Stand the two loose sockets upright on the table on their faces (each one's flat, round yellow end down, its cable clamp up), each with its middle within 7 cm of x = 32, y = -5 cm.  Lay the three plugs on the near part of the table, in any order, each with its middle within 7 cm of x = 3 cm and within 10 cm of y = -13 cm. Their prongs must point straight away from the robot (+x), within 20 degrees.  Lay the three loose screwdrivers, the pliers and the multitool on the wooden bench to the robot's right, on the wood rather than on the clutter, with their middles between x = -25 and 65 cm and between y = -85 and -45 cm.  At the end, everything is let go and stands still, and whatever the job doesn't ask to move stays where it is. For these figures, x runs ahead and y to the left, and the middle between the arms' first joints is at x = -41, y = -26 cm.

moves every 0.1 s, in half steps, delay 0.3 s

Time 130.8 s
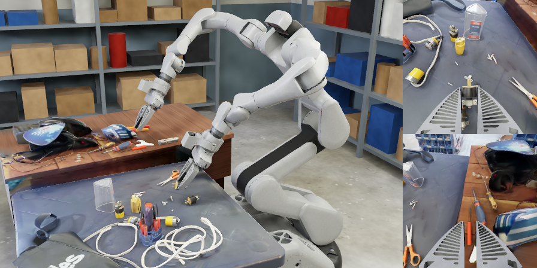C520 R430676742452582468446501584024e513573835 L481700648446584499479487597034e579574605

L516532538501494503500
L518534534502494501500
L512522521
L505520510
L501520504500498500500
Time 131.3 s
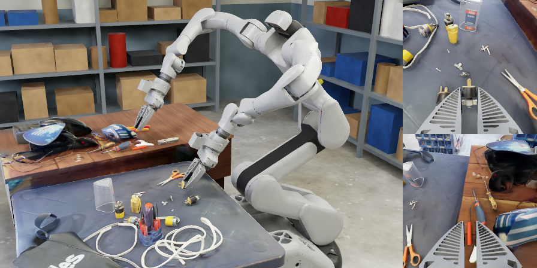C520 R430676742452582468446501584024e513573835 L487706659445583496472487595034e572581607

L499522502
L499518502500496500500
L498514499e480500510
L498514499e480496510
L492508499
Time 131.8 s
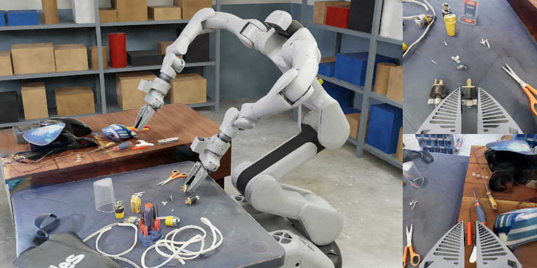C520 R430676742452582468446501584024e513573835 L488711662446584495471486595034e568585609

L494510498
L499512497
L501508498502500501516
L500504500502500501516
L499502497500498500510e492496504
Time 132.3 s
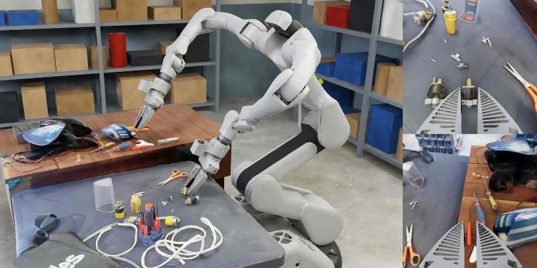C520 R430676742452582468446501584024e513573835 L488714662445584495470487594034e565586610

Le490496505
L495500496
L499502496
hold
hold
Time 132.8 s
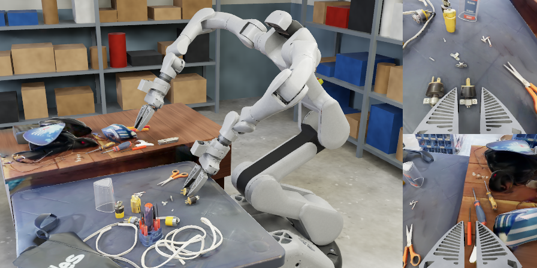C520 R430676742452582468446501584024e513573835 L488715662445583495470486594049e564586611

hold
hold
hold
L506466500498502499500
L515432499496506499500
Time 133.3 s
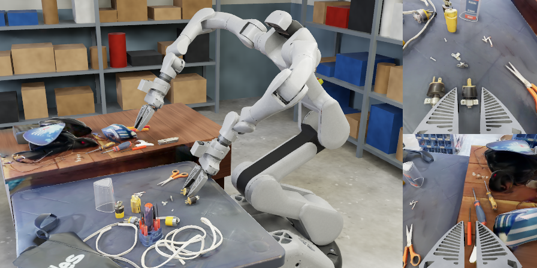C520 R430676742452582468446501584024e513573835 L488715662445584495470486594049e565585611

L493440478492512497500
L466462452489516496500
L456472440487516495500
L454480439486518493500
L451486440484520492500
L452490443483520494500
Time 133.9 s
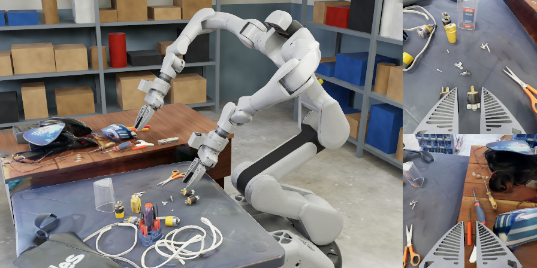C520 R430676742452582468446501584024e513573835 L486705657447585495478492597049e568576609

L454492443486522493500
L453492441484526492500
L457492447486522493500
L461494450486522493500
L456492444484524492500e472492520
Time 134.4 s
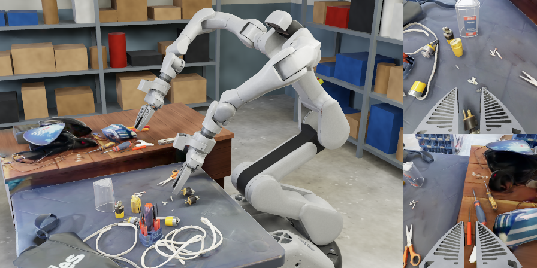C520 R430676742452582468446501584024e513573835 L475703642452588493495505600049e564567612

L461494448486520493500e474496518
L469502449486520491500
L464502445484524490500
L464498447486520491500
L462496446488520492500
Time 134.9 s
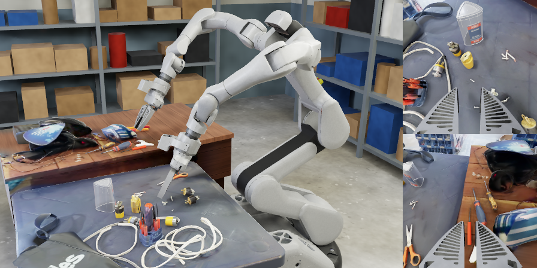C520 R430676742452582468446501584024e513573835 L464701630456590492515516598049e558563618

L461498442486520491500
L463498444488518492500
L477500464491512495500e479516518
L481504470493508495500e483520511
L487512472496508494500
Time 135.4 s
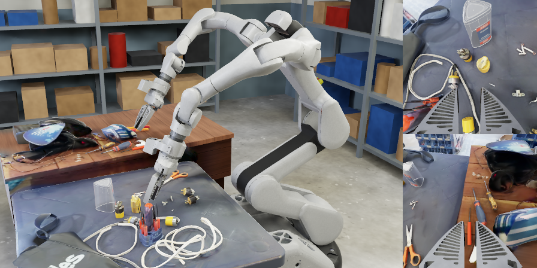C520 R430676742452582468446501584024e513573835 L454700617461592491534523591049e549562625

L487512472495508496500
L487508478495506496500
L487506483497504497500
L490506486496504499500
L494506487
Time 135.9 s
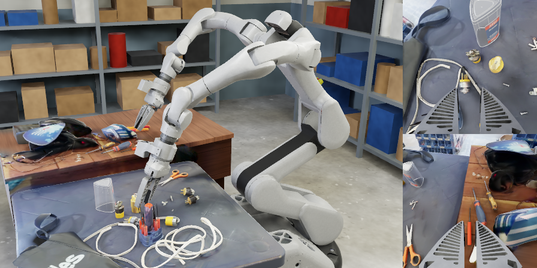C520 R430676742452582468446501584024e513573835 L449700610463592490541526587049e544566630

L495506490498504499500
L494504487497504497500
L493504489
L494504492498504499500
L500506494
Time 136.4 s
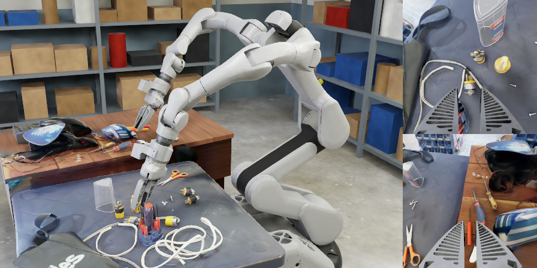C520 R430676742452582468446501584024e513573835 L446701607464593490544527586049e541568632

L501504496
L504504495
L504504495
L503504497
L503504499
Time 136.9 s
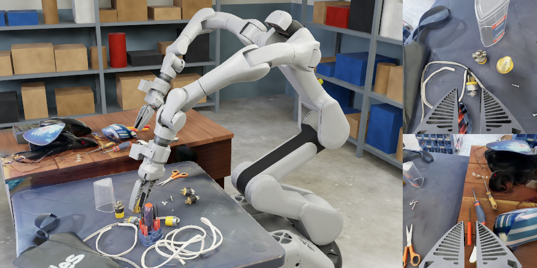C520 R430676742452582468446501584024e513573835 L445701606464593490545527585049e540569634

hold
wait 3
L498510499498496499500
L494518498498494499500
L494522500501492498500
L494522498501492498500
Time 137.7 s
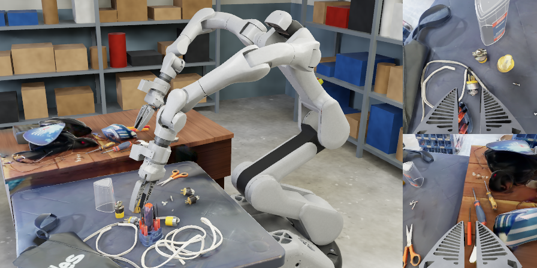C520 R430676742452582468446501584024e513573835 L445702605464593489546528585049e540570634

L497522501501494498500
L497520501502494501500
L497520501
L494518498500496500500
L491514501
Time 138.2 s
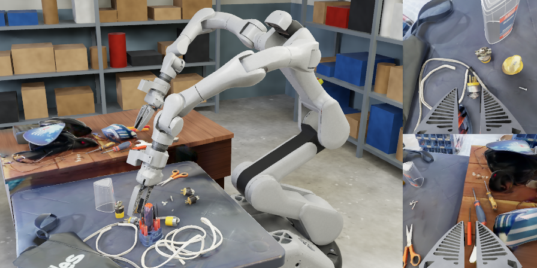C520 R430676742452582468446501584024e513573835 L443707604465593487542528586049e537575637

L494512504
L494510504
L492508504
L494512500502500501495
L494516498502500501495
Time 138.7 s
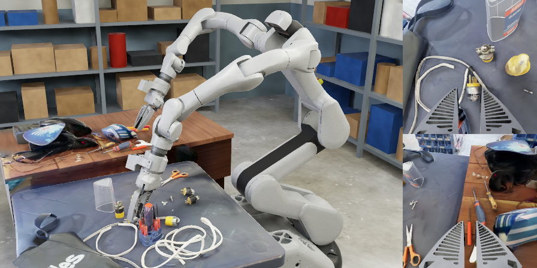C520 R430676742452582468446501584024e513573835 L443710603466593486540528587049e535580640

L495516496500500500494
L495514496
L496508499
L498504499
L497502501500500500495
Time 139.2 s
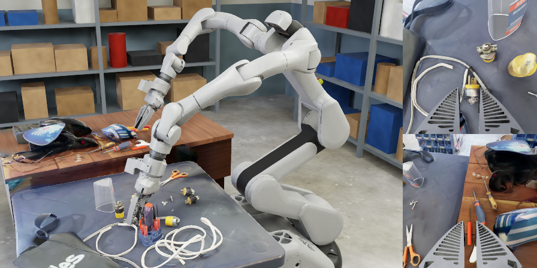C520 R430676742452582468446501584024e513573835 L442714603466593486540527588042e534584642

L497500501500500500495
L498500499500500500492
L500498500500498500492
L500498500500498500492
L500500500500500500495
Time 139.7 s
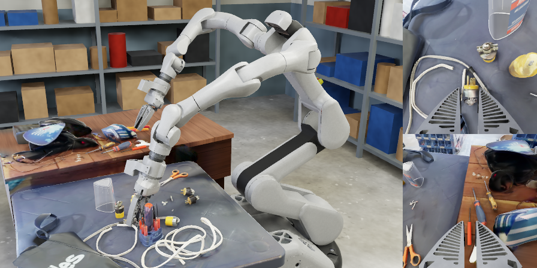C520 R430676742452582468446501584024e513573835 L441715603466593486540527588038e534586643

L500500500500500500495
L503484503500500500506
L505468504
L508440501
L513420500
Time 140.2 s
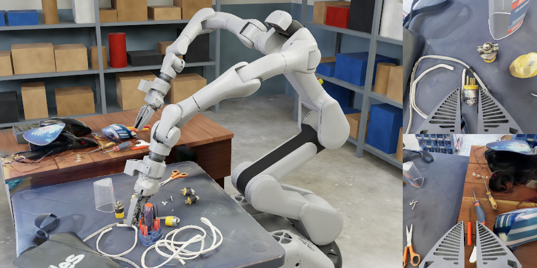C520 R430676742452582468446501584024e513573835 L441715603466593486540528587037e534585643

L505442498
L499476496e512486483
L501496496e506502489
L509506493
L504504495
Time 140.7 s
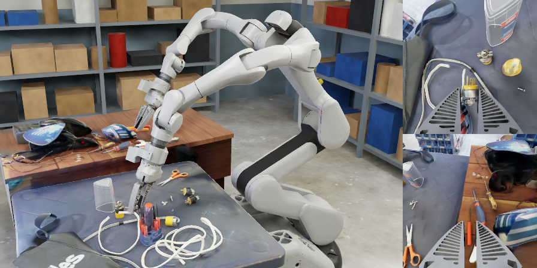C520 R430676742452582468446501584024e513573835 L443702604465593486540528587037e537573637

L503504497
hold
hold
hold
hold
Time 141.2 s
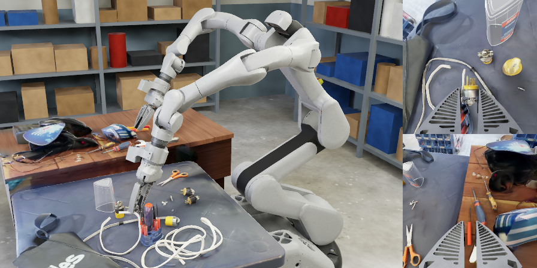C520 R430676742452582468446501584024e513573835 L443703604466593486540528588037e538573636

hold
L512478519502494501500
L523454538503488499500
L529458555503486499500
L534476561503486499500
L540490565505488498500
L525492537503492499500
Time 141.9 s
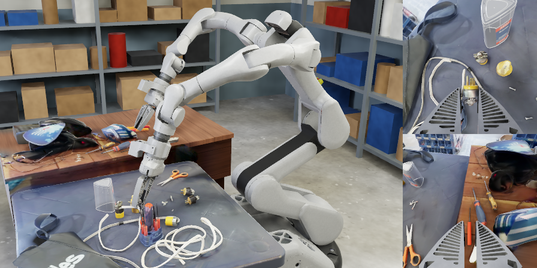C520 R430676742452582468446501584024e513573835 L446698609467593485535527590037e540568633

L525496538503490499500e516502480
L532498554503486499500e516506478
L549512564503484497500
L532508541503490497500
L528504542504490499500
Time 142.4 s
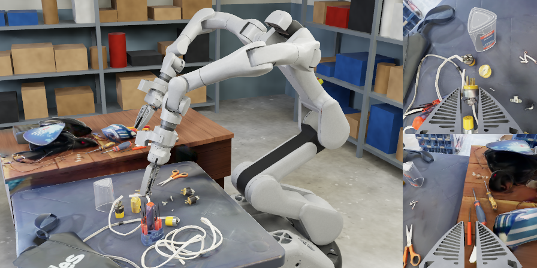C520 R430676742452582468446501584024e513573835 L452694621468593483525526593037e545564629

L532500554504484499500
L537502568504482499500
L521502543502490501500
L521502543502490501500
L530500558504482499500
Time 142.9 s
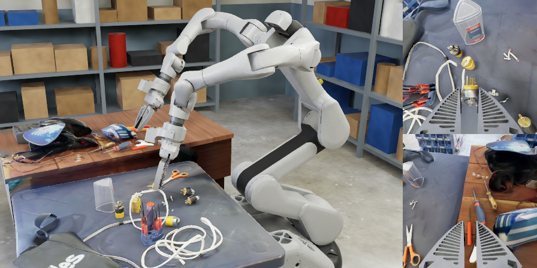C520 R430676742452582468446501584024e513573835 L462695634472594481513524596036e547565626

L537502570504482499500
L521502543502490501500
L522502546504490501500
L530502558504482501500e485478524
L537504568504480499500e479472535
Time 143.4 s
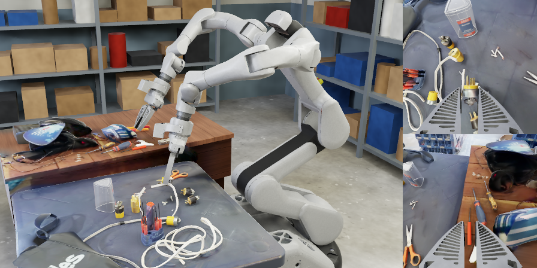C520 R430676742452582468446501584024e513573835 L469695646474594479501522597036e546565627

L507488545501490503500
L514498543499490502500
L532508554500484500500
L539514569503484499500e472472554
L515502541501490503500
